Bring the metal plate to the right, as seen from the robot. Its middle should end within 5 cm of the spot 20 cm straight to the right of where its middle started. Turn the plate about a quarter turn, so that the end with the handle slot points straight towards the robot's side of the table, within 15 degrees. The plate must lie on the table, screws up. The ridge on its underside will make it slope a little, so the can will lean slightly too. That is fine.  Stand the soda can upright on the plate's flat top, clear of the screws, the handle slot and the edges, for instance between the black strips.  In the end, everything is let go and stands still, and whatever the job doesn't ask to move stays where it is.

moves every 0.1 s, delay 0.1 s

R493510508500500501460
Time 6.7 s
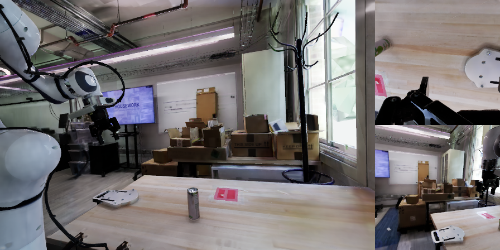C503 R408528443524597507406521528087e386438321

R486521517499500502460
R479530525499501503460
R482526522499501502460
R481527525499501503465
R481526529500502503474
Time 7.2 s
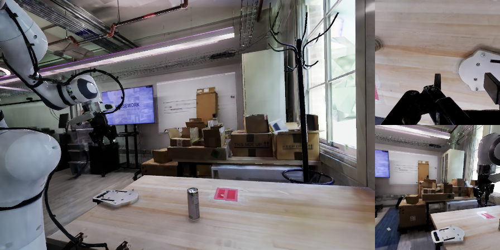C503 R403537447522597506406519527049e388436329

R479528533500502503483
R484521527500502502492
R484523528
R484524531500501502500
R481528534
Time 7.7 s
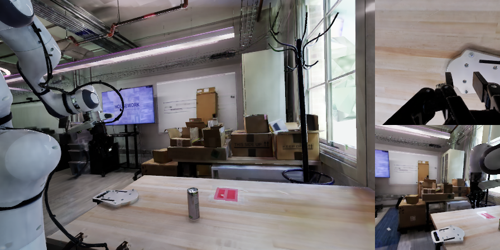C503 R395547456518598505405516528032e391435343

R486522528
R486524529500502502500
R485525531500502502500
R482528535500502502500
R486522529
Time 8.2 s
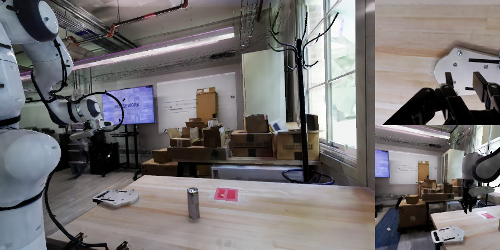C503 R389556463516599504405514528032e394436355

R484525530499502502500
R483527532500502503500
R480530535500502503500
R484523529
R482525529
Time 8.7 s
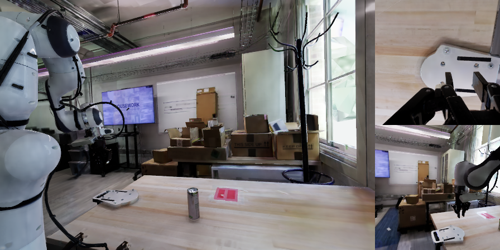C503 R383566471513599503405511529032e398440370

R480526531500501502500
R477530534500501503500
R482524529
R483526530
R483528532501502502500
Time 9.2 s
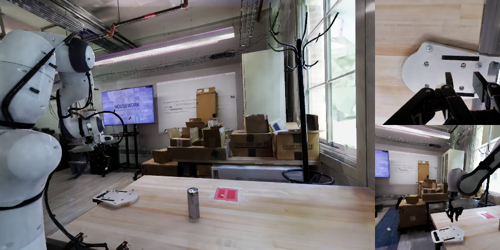C503 R376576478509600501405508529032e401446383

R480531535501502502500
R484524529
R484526530500501502500
R483528533
R481531536501502502500
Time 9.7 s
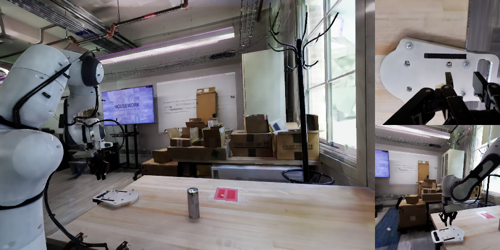C503 R369586486506600500404506529032e401455394

R485525530
R484527531500502501500
R483529532500501501500
R482530534501501501500
R486525529
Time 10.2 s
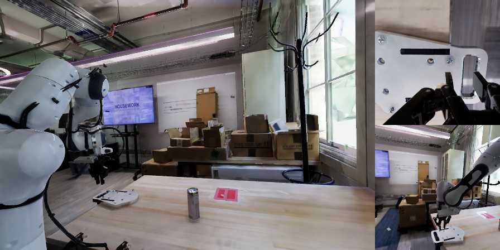C503 R362596495502600500404502529032e400464404

R488523527500502500500
R490520525
R492517523501502500500
R494514520
R495512518
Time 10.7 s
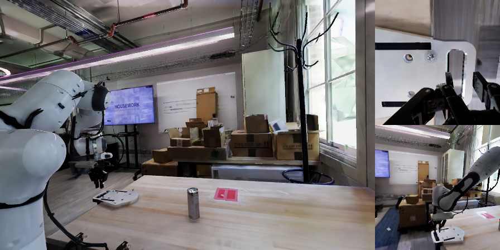C503 R357604501499600499405500530032e398473410

R497509516
R497508514
R498507513500501498500
R499507512
R500506512
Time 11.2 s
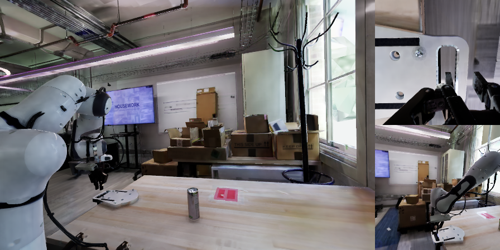C503 R354607504498600500405498530032e397478413

R501505510
R502502508
R503501506
R504499505
R505499504
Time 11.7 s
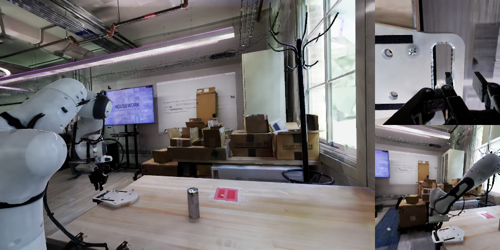C503 R354608505498600500405498531032e397480414

R505499504
R504499503
R502500502
hold
hold
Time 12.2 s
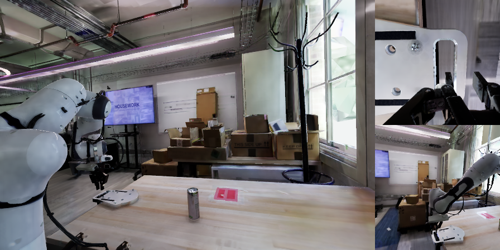C503 R355608506501600500405501531032e396481414

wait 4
R500502500
R499505500
R499508500
R499510501
R498511502
R498511502
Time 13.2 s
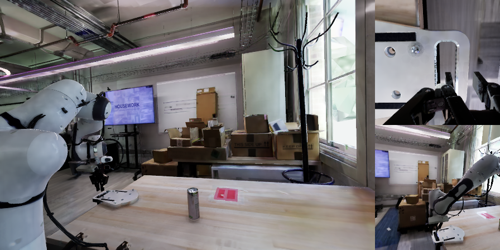C503 R355611506501600499405501531032e396482415

R498511503
R498511503
R498511504
R498511504
R497511504
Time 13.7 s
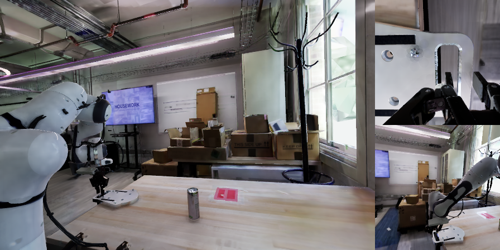C503 R355614505502600498405502531032e395484416

R497511504
R497511505
R497511505
R497511505
R497511505
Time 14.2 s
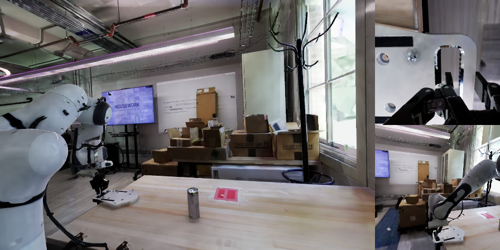C503 R355618505502600498405502531032e395486417

R497508504
R497506504
R497503504
R497501505
R497501505
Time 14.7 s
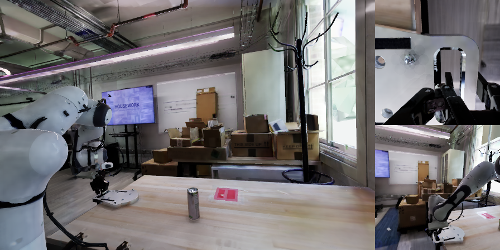C503 R355620505502600498405502531032e394488417

R497501504
R498501503
R499501501
hold
hold
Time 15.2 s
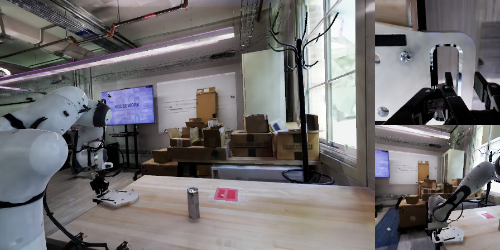C503 R354620507501600500405501531032e394488417

hold
R500500499500501501468
R500500499500501501468
R500500498499500500471
R501500498499500500480
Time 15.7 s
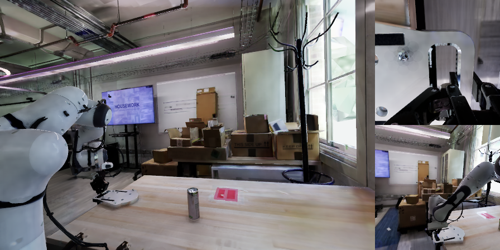C503 R354620507500600500405500531020e395488417

R501500497499500500480
R501500497499500500480
R501500497
R501500497
R501500497
R501500497
R501486498500500504490
R502472498501500507490
R503459498503500512490
R504446497504500515490
R505445493504497514490
R505449488503495511490
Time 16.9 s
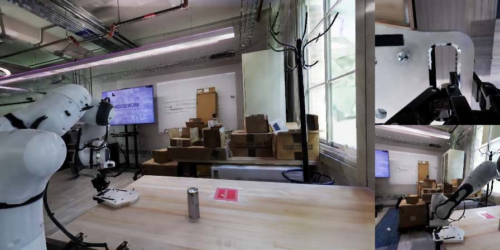C503 R355615508489599503406489533020e400485416

R506460478502490507490
R506468470502486504490
R510473460501481502490
R514475454502477501490
R516476462502481500490
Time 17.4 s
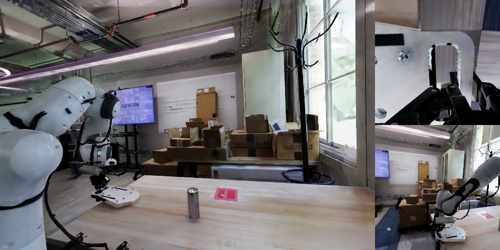C503 R355610497482598500403482517020e408477412

R521476462502479500490
R525476461503477499490
R523476469503481499490
R526477468504479499490
R529477466504477499490
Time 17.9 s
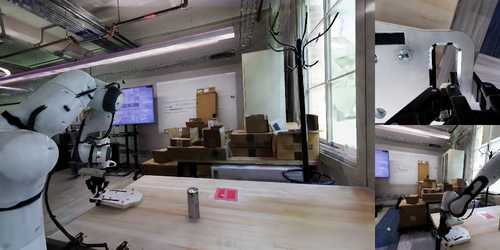C503 R360610485482598495402482497020e414471407

R525477473504480499490
R529478472504479500490
R533479472504477500490
R529479478505480499490
R533480478505479499490
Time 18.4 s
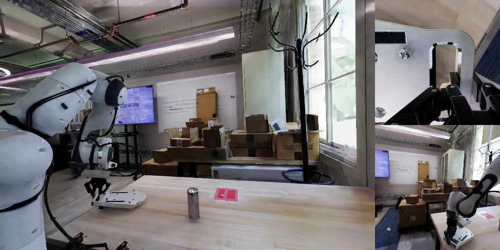C503 R368610472482598491405481474020e420467402

R536480477505476499490
R530480482505480499490
R535480482505478499490
R539481482505476499490
R533481487505480499490
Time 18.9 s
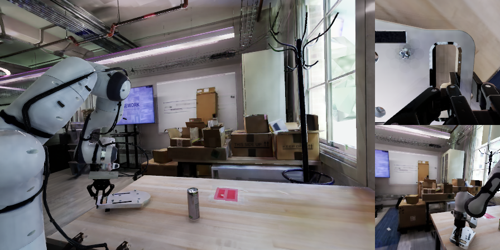C503 R377609463484598488414480453021e425463396

R538481487504478499490
R542481487504476499490
R535481491504479499490
R540481492504477498490
R544482492504475498490
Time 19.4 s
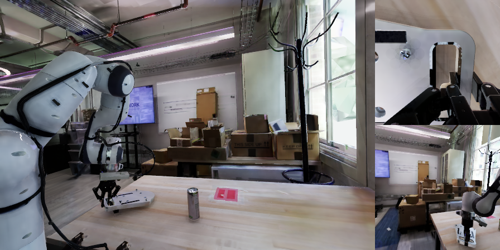C503 R391609455486598486428480434021e432461390

R537482495504479498490
R541482497504477498490
R544482498503475498490
R537481500503478498490
R540482502504477498490
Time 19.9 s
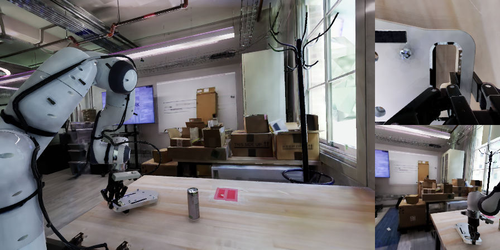C503 R403610451489598484444480420021e436460386

R544483504504475497490
R537484505504479497490
R537484507504479497490
R536485509504479498490
R529485510503482498490
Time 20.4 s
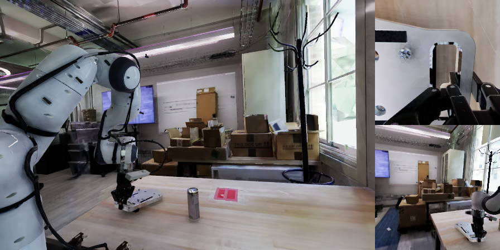C503 R415610449492598484462482409021e440459382

R525485512503485498490
R522485514503486497490
R517491514505489497490
R512496513507491496490
R508498513508493497490
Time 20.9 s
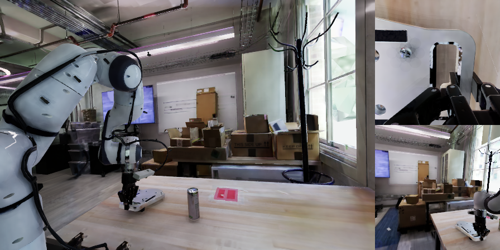C503 R421610449496599484472484405020e441460381

R504500514508495498490
R501499514506496499490
R499500514505497499490
R498500514505497499490
R498502514505498499490
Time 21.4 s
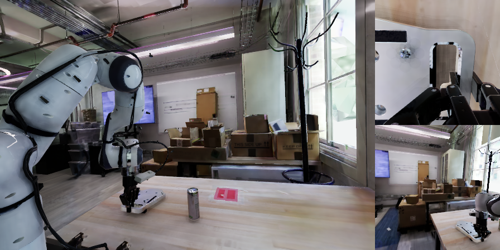C503 R423613448497599488474488404020e441460382

R498500514504498499490
R498500514504498500490
R498500514504498500490
R498500514504498500490
R498500514504498500490
R498500514504498500490
R498500514504498501490
R498500514504498501490
R498500514504498501490
R499500507502499500490
R501500500500500500490
R501500500500500500514
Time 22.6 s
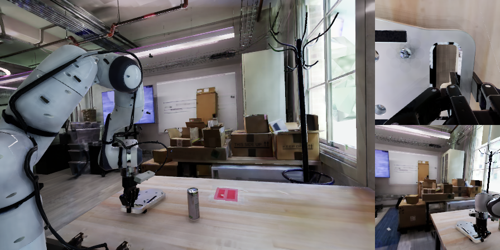C503 R423614448499599488474488404020e441460382

R501500500500500500514
R501500500500500500514
R500499501500500500508
R499499502
R498498502
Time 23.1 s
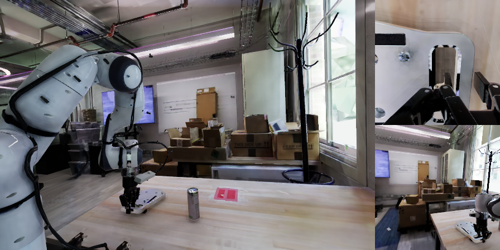C503 R423614448499599488474488404034e441460382

R499498502
R499498502
R500498502
R500498502
R501498502
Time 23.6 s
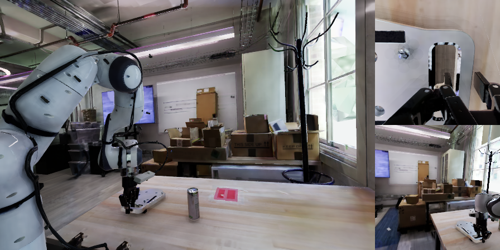C503 R423614448498599488474488404034e440459382

R502476504
R502454505
R504433503
R508421496501498497500
R517419487501498496540
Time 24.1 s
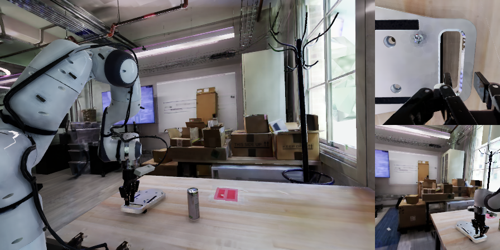C503 R421596455494599492472490404035e433452374

R524422479500498495540
R541435473499498494540
R554446471498498493540
R560466471498499493534
R559482473498499494526
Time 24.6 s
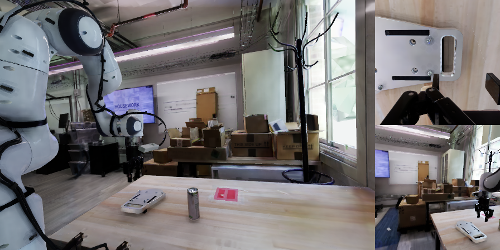C503 R433574452496600495471494404070e419440362

R555492476498499496517
R536498481498499498509
R535502484
R538505487
R545507488500498500500
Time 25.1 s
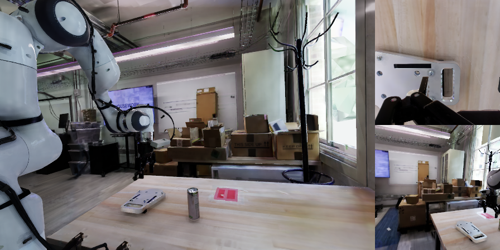C503 R451573446501600494470495405087e416438359

R535506493
R537508496
R540509498
R546510498502498501500
R535509499502499502500
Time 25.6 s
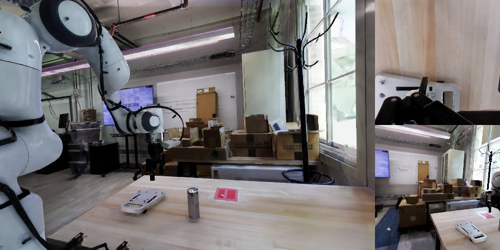C503 R466574442501600495470496405087e423440358

R536510499502499502500
R539510499502498502500
R546511498502498501500
R537509499502498501500
R538511498502498502500
